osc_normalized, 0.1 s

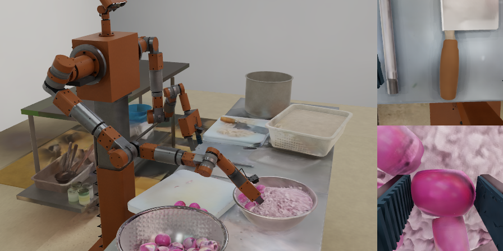R 735 -248 130, 46 48 -75, 65 -75 -9, 44. L 350 185 116, 27 -2 -96, -3 -100 1, 87. Camera 988 -1677 933, -32 88 -34, 94 34 0

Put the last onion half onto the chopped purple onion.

[0.002, -0.001, -0.009, 0.000, 0.000, 0.000, 1.00, 0.000, 0.000, 0.000, 0.000, 0.000, 0.000, -1.00]
